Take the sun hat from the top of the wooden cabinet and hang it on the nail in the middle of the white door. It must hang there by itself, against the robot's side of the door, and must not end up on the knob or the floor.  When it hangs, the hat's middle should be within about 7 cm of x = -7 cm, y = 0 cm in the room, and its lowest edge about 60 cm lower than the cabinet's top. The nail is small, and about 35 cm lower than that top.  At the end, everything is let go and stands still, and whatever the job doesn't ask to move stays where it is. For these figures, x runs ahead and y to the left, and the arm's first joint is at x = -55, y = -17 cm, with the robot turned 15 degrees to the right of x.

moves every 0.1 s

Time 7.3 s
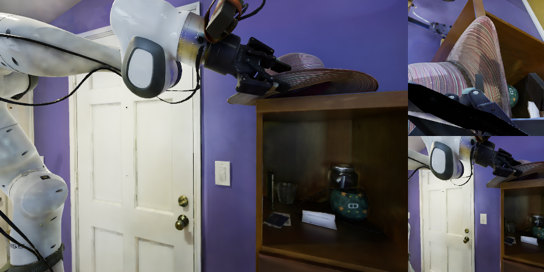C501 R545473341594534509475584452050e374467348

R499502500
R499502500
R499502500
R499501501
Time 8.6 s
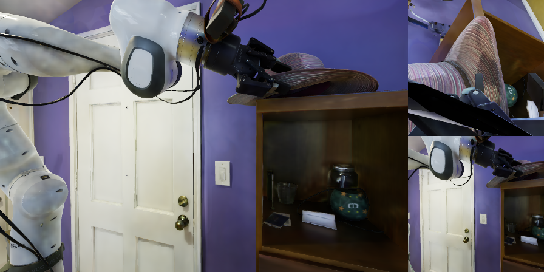C501 R545474341593534510474584452050e374467348

hold
hold
hold
hold
R500500500499500500460
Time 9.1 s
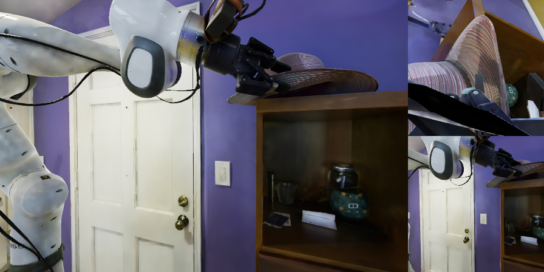C501 R545474341594534510474584452049e374467348

R500500500499500500460
R500500500499500500460
R500500500500500500462
R500500500500500500473
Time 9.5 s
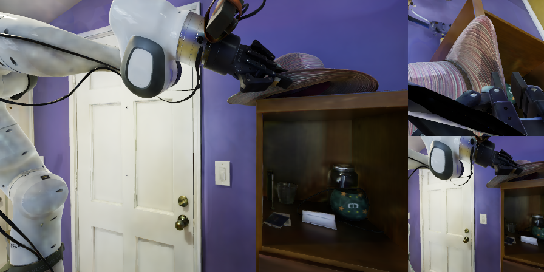C501 R545474341594534510475584452012e374467348

R500500500500500500482
R500500500500500500492
R500500500500500500495
R500500500500500500495
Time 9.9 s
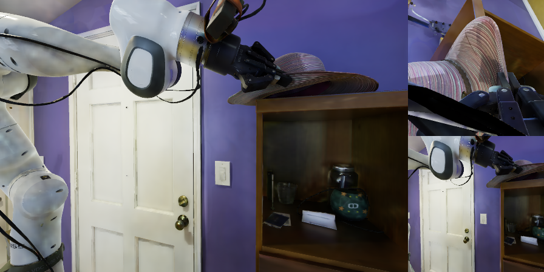C501 R545474341593534510474584452005e374467348

R500500500500500500495
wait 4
R496478504
R492456507
R487438513500499498495
R484429515501500497495
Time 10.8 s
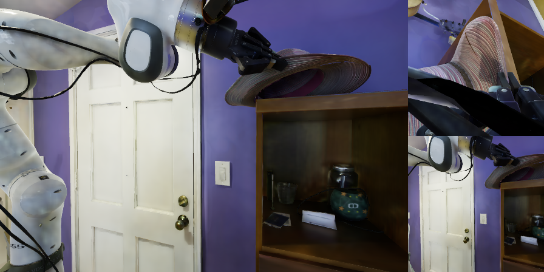C501 R544465343594533512477584451005e373467349

R481431519502500497495
R480434521503500497495
R485456515502501498495
R491477507
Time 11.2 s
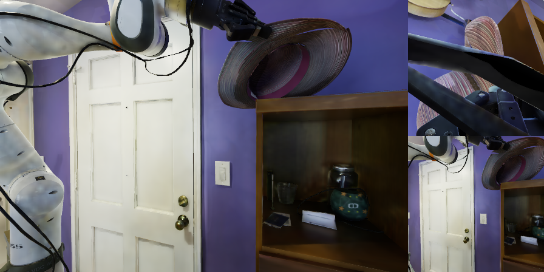C501 R538444350595528515482585451005e370466350

R497494501502503501495
R500501499502503502495
R500502500501503502495
R500501500501503501495
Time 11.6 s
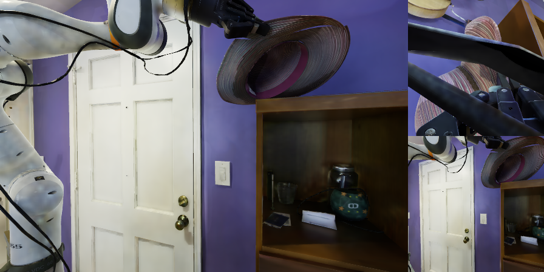C501 R537442350595528514482586452005e369466351

hold
R502502500
R502502500
hold
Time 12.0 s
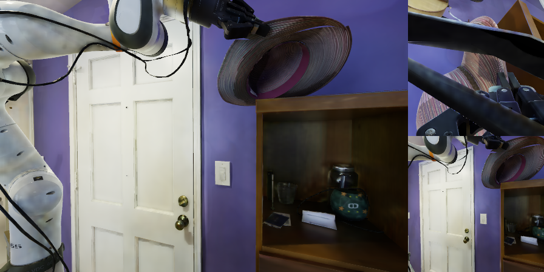C501 R538443350595529513480586453005e369466352

hold
hold
hold
hold
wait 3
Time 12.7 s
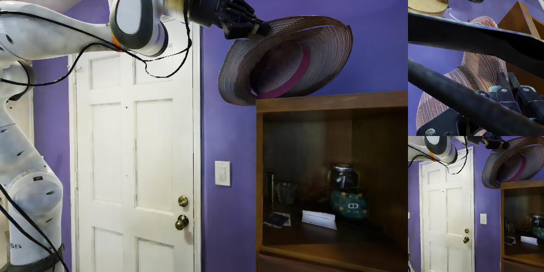C501 R538442350595529512480586453005e369466352

hold
hold
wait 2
R491495506506502504495
R482489512513505508495
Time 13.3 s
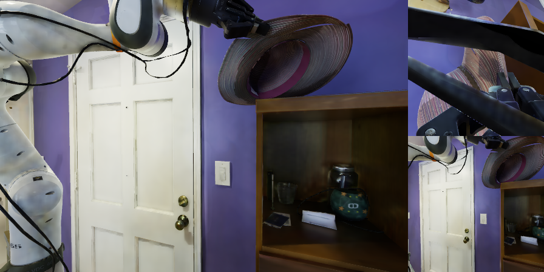C501 R537441351595529512479587456005e368465353

R473486517518508512495
R468484519520509514495
R465486521521510515495
R462489523522511515495
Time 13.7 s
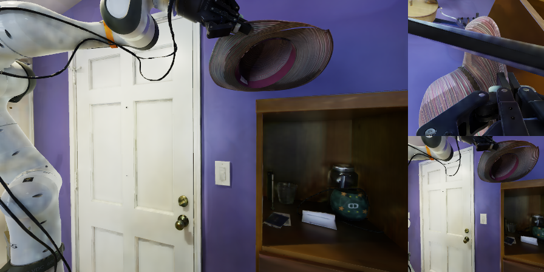C501 R528437358592538512466591477005e363464358

R461494525521511514495
R461497527520511513495
R468500521515508511495
R468504521514508511495
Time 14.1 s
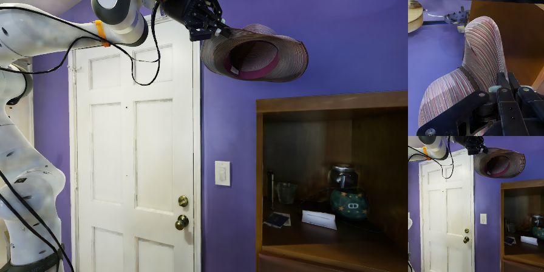C501 R518435368588545511455589498005e357464362

R467508523514508511495
R467509523513508510495
R465511526513508510495
R463514527512508510495
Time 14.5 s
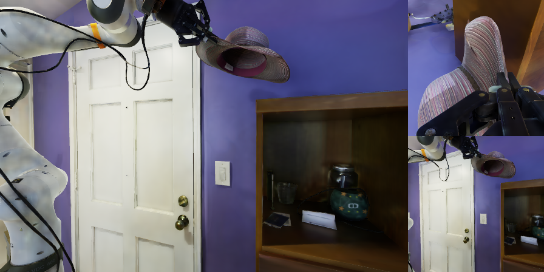C501 R510436376585551511448584514005e352465365

R463516527512508509495
R463518528511508509495
R462520528511508509495
R463521527510507509495
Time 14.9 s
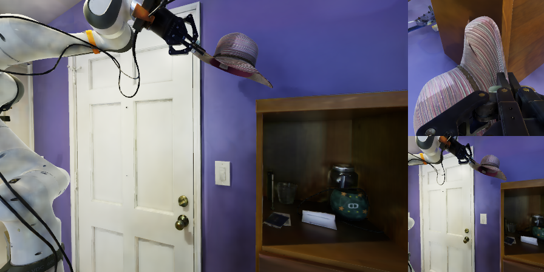C501 R500439387582556512443577528005e346467367

R463522527509507508495
R463522527509507508495
R464523526509507508495
R464524526508507508495
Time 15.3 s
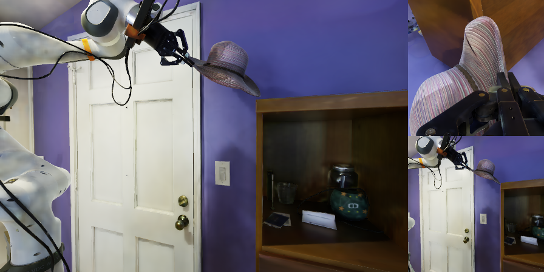C501 R492444395579560512441571538005e340469369

R464524527508507508495
R465524527508506507495
R465525527508506507495
R465526527508506507495
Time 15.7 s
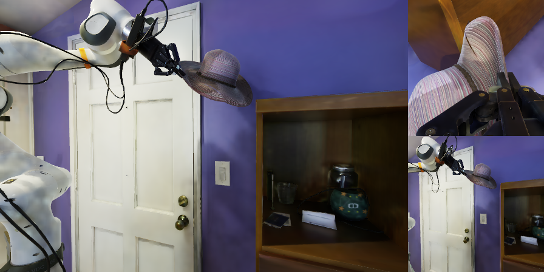C501 R482450406576564510440564548005e333472371

R465526527508506508495
R465527527508505508495
R465527528508505508495
R466526527508505507495
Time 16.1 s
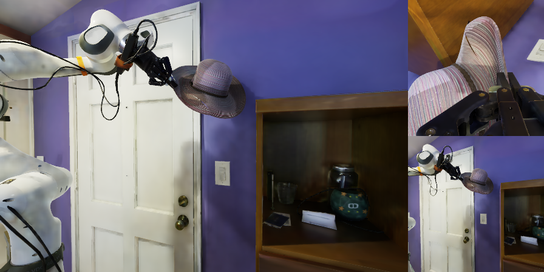C501 R473458416573568510440557556005e328475373

R466527527508505507495
R465527526507505507495
R466527525507505507495
R466527525506505507495
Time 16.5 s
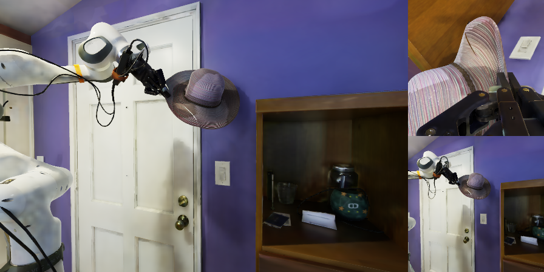C501 R464465425570571510440550563005e323478374

R465528525506505507495
R466527525506505507495
R466527525506505507495
R466527524506505507495
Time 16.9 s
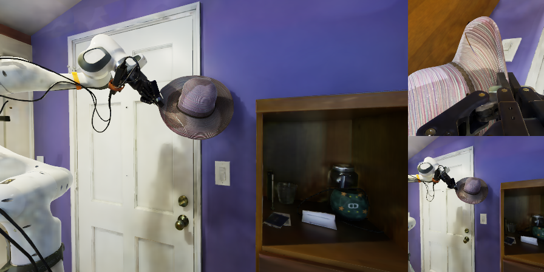C501 R457472433567574510441544568005e320481375

R466527524506504507495
R466527523505504507495
R465528524505504507495
R465527524505504507495
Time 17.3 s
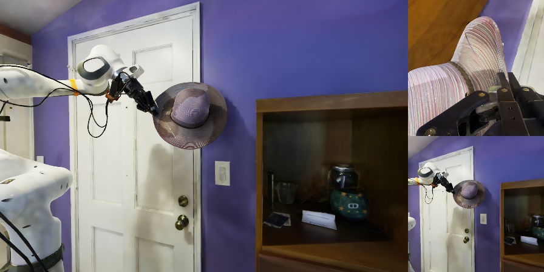C501 R448481441563577509443538573005e316485376

R464527524505504507495
R464527524505503507495
R464527523505503507495
R463528523505503507495
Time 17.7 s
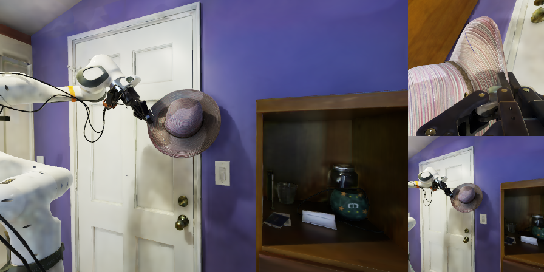C501 R439490450559580509445531578005e312489377

R462528524505503507495
R461528524505502507495
R460528524505502507495
R459528524505501508495
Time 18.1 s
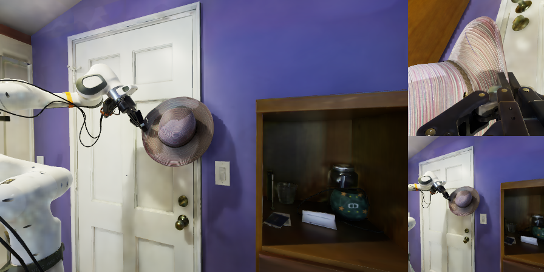C501 R430499457555583510448526581005e309492377

R460527523505501508495
R459527523505501507495
R459527522505501507495
R459527522504501507495
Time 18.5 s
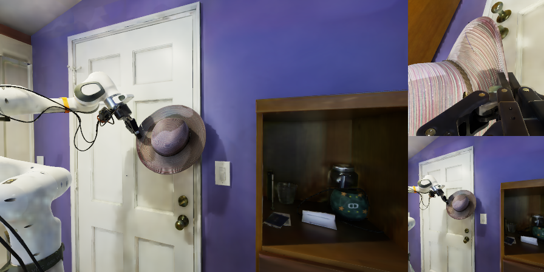C501 R420508464551585511449520584005e307495376

R458527521504501507495
R458526521504500507495
R458526521504500507495
R457526521504500507495
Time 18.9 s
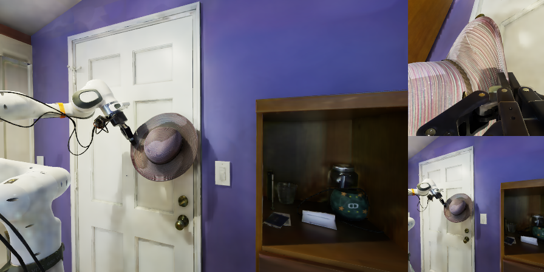C501 R410516471548587513450514586005e306498375

R456526521504500507495
R456525520504499507495
R456525519504499506495
R455525519504499506495
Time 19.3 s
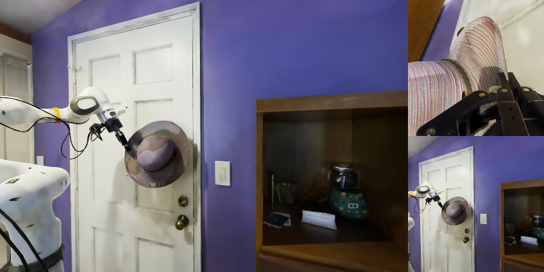C501 R401524477544589515451510587005e304500374

R456524519504499506495
R456524519504499506495
R456523519504498505495
R456523519504498505495
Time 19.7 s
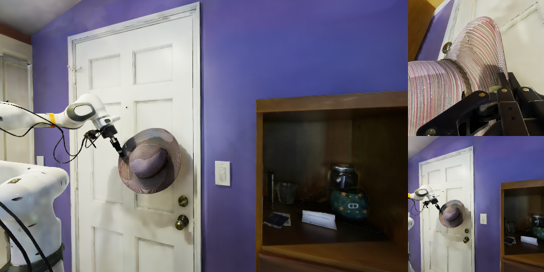C501 R390532482540590516452506588005e303502372

R456522520504497505495
R455522521505497504495
R456520521505497504495
R456520521505497504495
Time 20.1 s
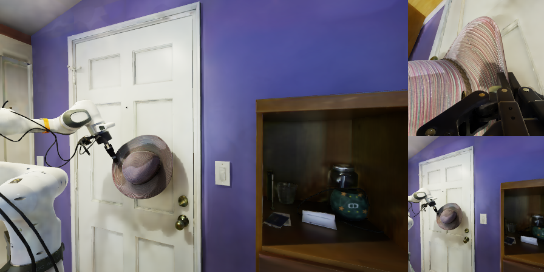C501 R378541488537591519452501588005e302505370

R455519522505496504495
R455518522505496503495
R453518523505496503495
R452517523504496503495
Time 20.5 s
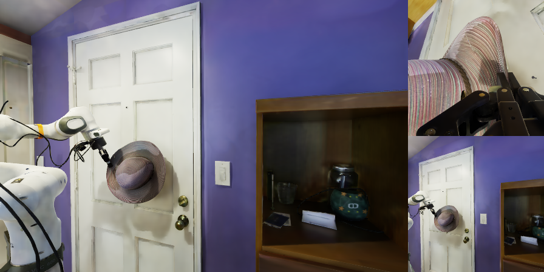C501 R368548493535591522451498587005e301507368

R451516523504495503495
R451515524504495503495
R450515524504495503495
R450515523504495503495
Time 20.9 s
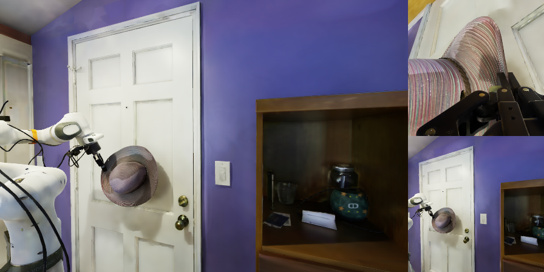C501 R355555499533591525449495586005e300510368

R450515525504494502495
R451515526504494502495
R457512524504495502495
R463511528503495502495
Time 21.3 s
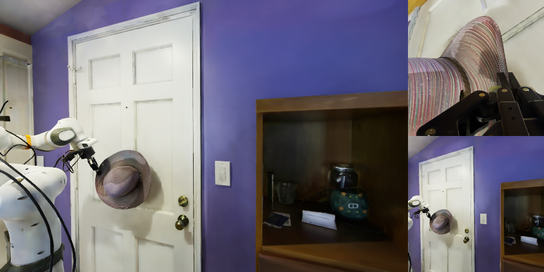C501 R344562505532591528446493584005e299512369

R469511534503496502495
R478510540502496502495
R485509544502497502495
R490507544501497502495
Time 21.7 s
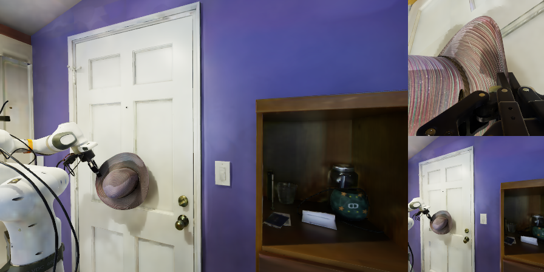C501 R341566513532590530445492583005e297514375

R491506542501497503495
R490504537501497503495
R489503533501496503495
R488502528500496503495
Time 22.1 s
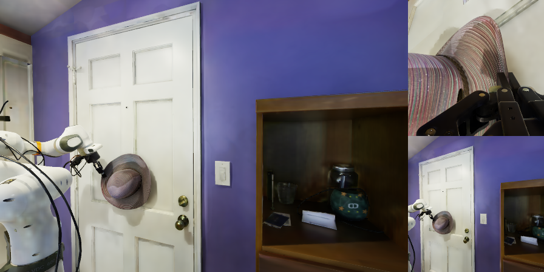C501 R343569522533589530446492584005e297515384

R488503524500496504495
R487505520500496504495
R486507516501495504495
R485508513501495504495
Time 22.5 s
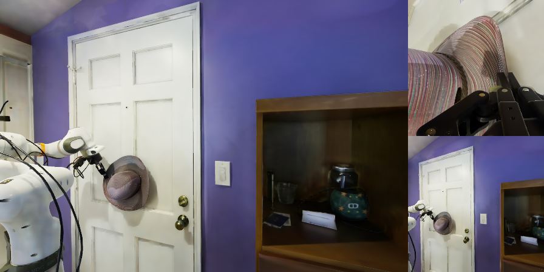C501 R344572525533590529447492584005e297515388

R485510510501495504495
R485509509501495503495
R487508508501495503495
R488506508501496503495
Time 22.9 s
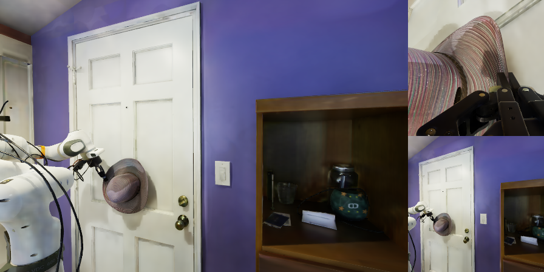C501 R342577526532590530446492584005e297516389

R490505507501496503495
R490505507501496503495
R490506507501496502495
R490504506501496502495
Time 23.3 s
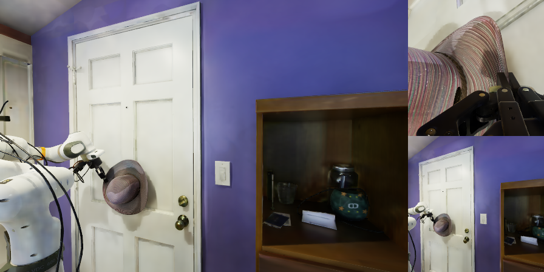C501 R342579526532590530446492584005e297517389

R490504505501496503495
R490503504500496503495
R490502504500496503495
R490502504500496503495
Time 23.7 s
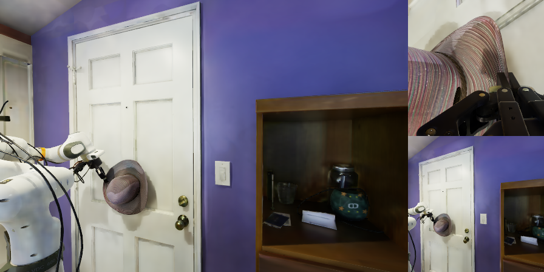C501 R342579527532590531446491583005e297517389

R490502504500496503495
R491502503500497503495
R493501502500498502495
R495501501
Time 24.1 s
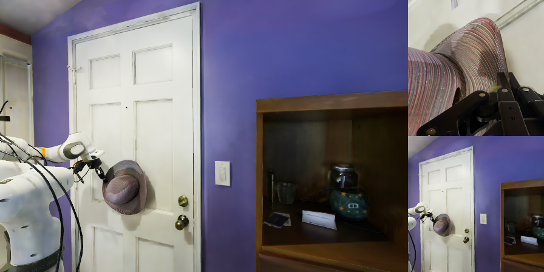C501 R341579527530590532444490582004e297517389

R496500501
R497500500
R497500500
hold
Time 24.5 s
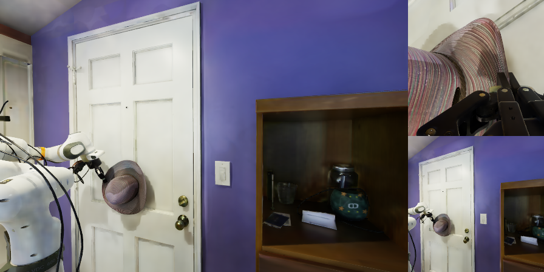C501 R340579528529590532443489582004e296518389

hold
hold
hold
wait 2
R501500499499500500522
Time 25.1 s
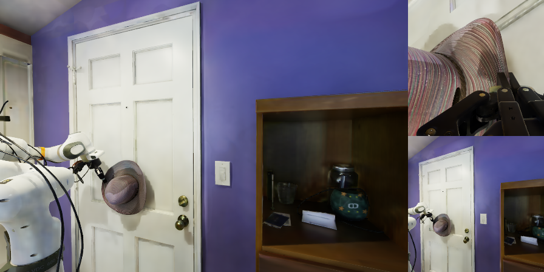C501 R340580528529590532443489582005e296518389

R501500499499500500522
R501499500500500500521
R502498501501500499511
R501497502
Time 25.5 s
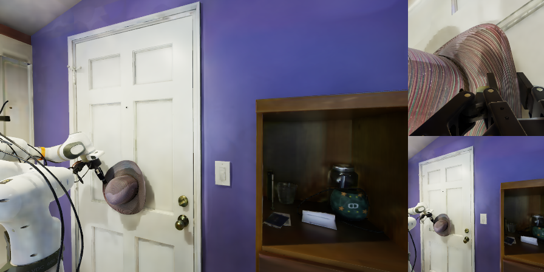C501 R340580527529591531444490582026e296518390

R501497502
R501497502
R502498501
R502498501
R502498501
R502498501
R502498500
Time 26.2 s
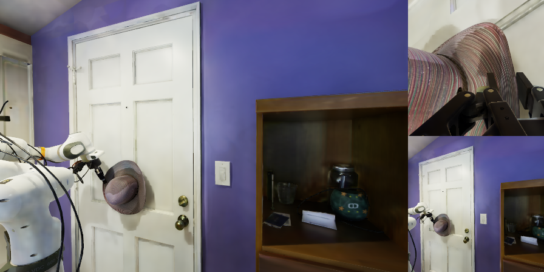C501 R339580528529591531443490582026e296518390

R496481493
R490463487
R484456476499500500535
R478458466498501501535
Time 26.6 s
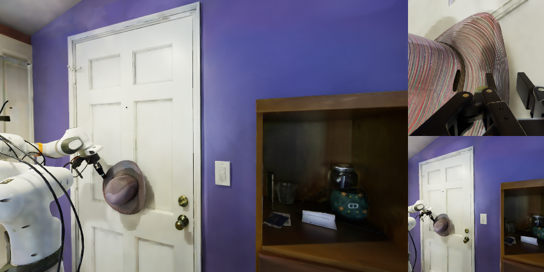C501 R338570526530589534442489581034e297516386

R477465461498501502540
R480471458497501502540
R489484466497502501539
R496494475497502501530
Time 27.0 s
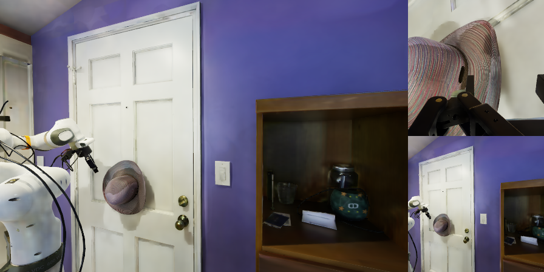C501 R331559518529589535442488580071e297514377

R501502484497502501520
R504505488497502501511
R505505489497502501500
R503504490497502501500
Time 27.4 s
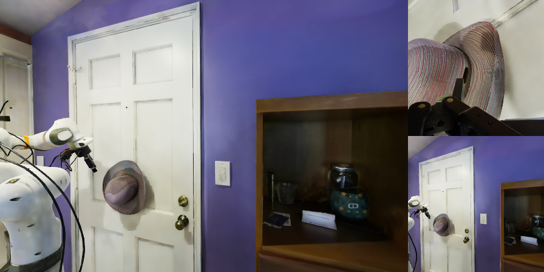C501 R332560517530589534442489581087e297514376

R501503491497502501500
R499502493
R498501495
R498500497
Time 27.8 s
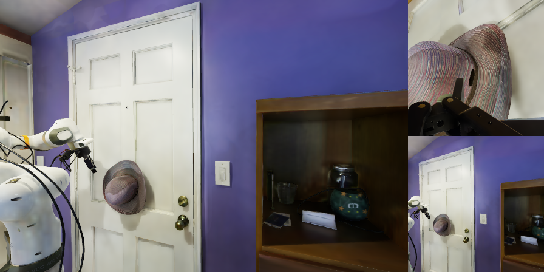C501 R332560515530590532444490582087e297514376

R498500499
hold
hold
hold
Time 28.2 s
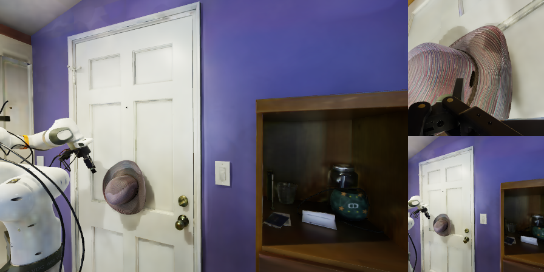C501 R332560515529590531444490582087e298513375

hold
hold
hold
hold
